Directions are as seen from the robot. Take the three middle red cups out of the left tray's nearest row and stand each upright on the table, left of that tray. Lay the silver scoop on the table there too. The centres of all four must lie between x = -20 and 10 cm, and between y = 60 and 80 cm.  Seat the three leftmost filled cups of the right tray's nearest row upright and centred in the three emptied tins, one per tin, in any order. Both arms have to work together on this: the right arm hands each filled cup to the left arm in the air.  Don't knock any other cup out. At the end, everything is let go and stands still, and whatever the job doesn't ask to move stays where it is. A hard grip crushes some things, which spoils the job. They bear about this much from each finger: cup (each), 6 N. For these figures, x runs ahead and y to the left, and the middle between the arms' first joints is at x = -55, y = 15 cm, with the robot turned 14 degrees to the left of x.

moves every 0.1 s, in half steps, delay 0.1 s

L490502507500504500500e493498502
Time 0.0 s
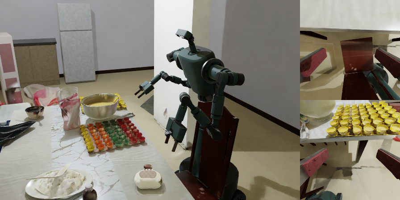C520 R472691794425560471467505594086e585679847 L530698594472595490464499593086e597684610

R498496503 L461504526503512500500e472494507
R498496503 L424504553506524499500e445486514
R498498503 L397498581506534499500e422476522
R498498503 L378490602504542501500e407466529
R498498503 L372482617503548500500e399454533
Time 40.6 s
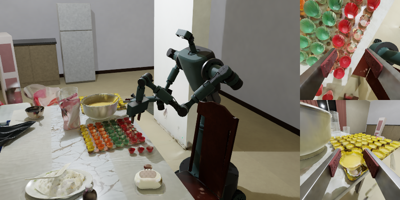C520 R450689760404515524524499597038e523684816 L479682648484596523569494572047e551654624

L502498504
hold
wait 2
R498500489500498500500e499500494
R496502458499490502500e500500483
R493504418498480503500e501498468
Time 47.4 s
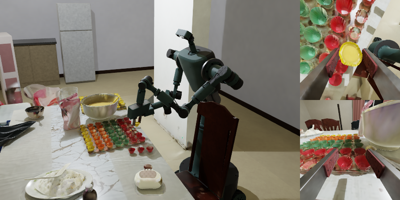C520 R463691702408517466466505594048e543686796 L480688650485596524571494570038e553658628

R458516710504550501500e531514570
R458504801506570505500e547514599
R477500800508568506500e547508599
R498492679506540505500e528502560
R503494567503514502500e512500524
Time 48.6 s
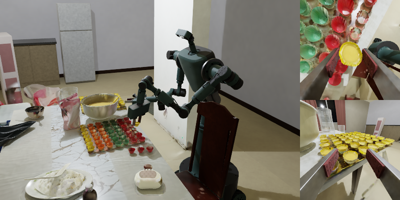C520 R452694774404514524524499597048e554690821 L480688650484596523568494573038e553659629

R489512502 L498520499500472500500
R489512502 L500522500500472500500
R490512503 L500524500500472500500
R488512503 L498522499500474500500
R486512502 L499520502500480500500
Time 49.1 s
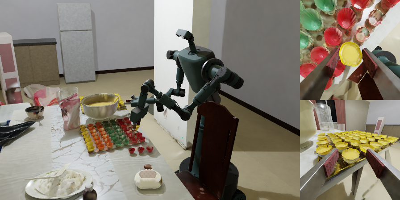C520 R449697774404514524524499597048e552690821 L479694649478596518547494588038e557663633

R488508503 L499520502500488500500
R488506503 L500522500500492500500
R488506503 L500522500
R486504502 L500520500
R486504502 L500516500
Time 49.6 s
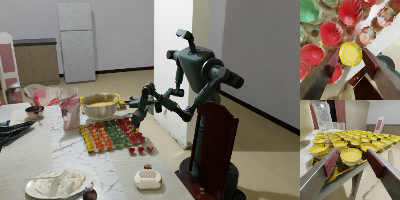C520 R445699775404514524524499597048e550690822 L479699650476596516539494592038e559666635

R488504503 L500514500
R493502502498500499488 L502508501500502500510
R497500500498500499488 L500502500500502500510
R500500500500500500495
hold
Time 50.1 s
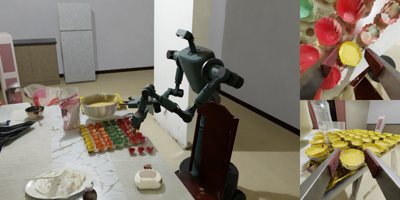C520 R443700775404515523523500597039e549690822 L479701650477596516539494592048e560667635

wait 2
R500496500 L500490500
R500492500 L500478500
R500492500 L499474502
R500494500 L499476504500504500500
R500492500 L497478510500508500500
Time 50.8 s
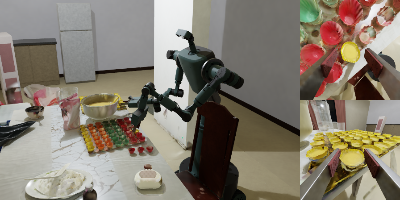C520 R443699775404515523524500597039e549690822 L479698650477596516540495592048e558666635

R500492500 L495478514500512500500
R501494498 L494478515500514500500
R501492498 L494480515500514500500
R501492498 L494480515500514500500
R501494498 L494480515500512500500
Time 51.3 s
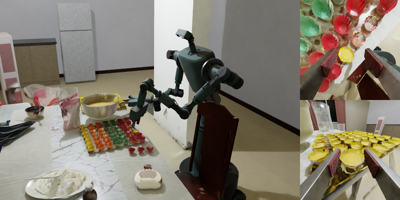C520 R443697775404515523524499597039e549690822 L478692653479596519550494586048e555661635

R501496498 L496488509500508500500
R500496500 L497488508500508500500
R500496500 L496486509500510500500e491488513
R501496498 L496488509500508500500e492490514
R504488495 L495486514500510500500
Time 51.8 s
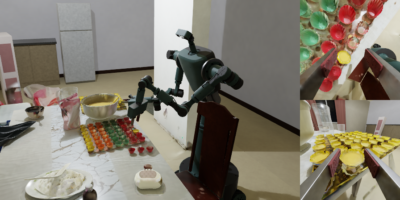C520 R444696775404515524524499597039e549690821 L477688656481596521558494581048e552658636

R506482492 L494482515500514500500
R507480490 L494478515500514500500
R507482490 L494480515500514500500
R510482490 L494480515502514501500
R510480490 L494480515502514501500
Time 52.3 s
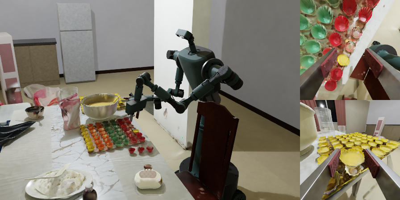C520 R445691773404515524524499597039e550690820 L475684660484596523568494573048e549653637

R505488494 L497488510500508500500
L498496503e499496512
L500500500
hold
hold
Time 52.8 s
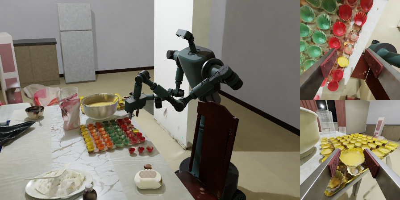C520 R446689772404515524524500597039e549690818 L475682662485596524571494570048e548651638

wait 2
R498502469500492500500e495500494
R494506386496472499500e478498472
R500506290493450500500e459494445
R522502212492432501500e443486422
R554496175494420501500e436476408
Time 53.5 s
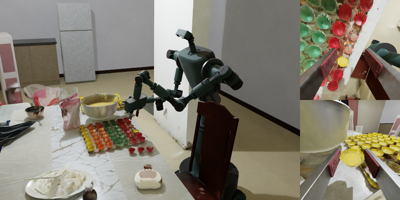C520 R447690740401515496497503600039e544689810 L475682662485596524571494570048e548651638

R586490186499420502500e437466407
R605490217502424504500e441460408
R605494275504436505500e455458420
R584500341506452505500e466464438
R550500411505472504500e480476463
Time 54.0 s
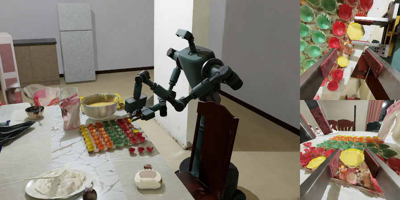C520 R470690668425514436435501576039e530681788 L475682662485596524571494570048e548651638

R518500469502490501500e493490485
R504500495
hold
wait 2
L501510498
L504520495
